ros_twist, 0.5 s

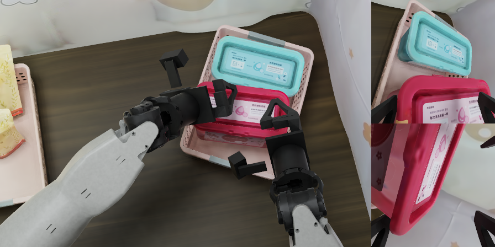R 443 -172 184, 86 -7 -51, 51 20 84, 90. L 515 -55 172, 43 -62 -66, -16 -77 62, 90. Camera 153 44 1257, 28 -4 -96, -13 -99 0

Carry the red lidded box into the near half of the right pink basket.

right_twist: {linear: {x: -0.003, y: 0.000, z: -0.076}, angular: {x: 0.00, y: 0.02, z: 0.01}}
right_gripper: {position: 0.089}
left_twist: {linear: {x: 0.000, y: -0.002, z: -0.059}, angular: {x: -0.01, y: 0.00, z: 0.01}}
left_gripper: {position: 0.089}
